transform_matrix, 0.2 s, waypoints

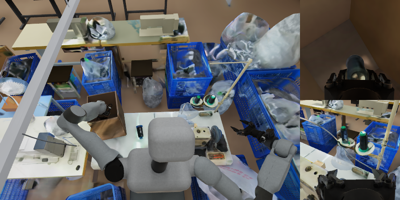R 300 -566 369, 72 41 -56, 51 -86 3, 89. L 428 428 126, -7 3 -100, -93 35 7, 49. Camera -141 22 1421, 53 1 -85, -2 -100 -3
right matrix: 0.469 0.508 0.723 0.300 0.304 -0.861 0.408 -0.566 0.829 0.029 -0.558 0.369; gripper: 0.089
left matrix: -0.354 -0.933 -0.065 0.428 -0.935 0.353 0.031 0.428 -0.006 0.072 -0.997 0.126; gripper: 0.049

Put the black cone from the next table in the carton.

left matrix: -0.355 -0.933 -0.063 0.428 -0.935 0.353 0.033 0.428 -0.008 0.071 -0.997 0.111; gripper: 0.006
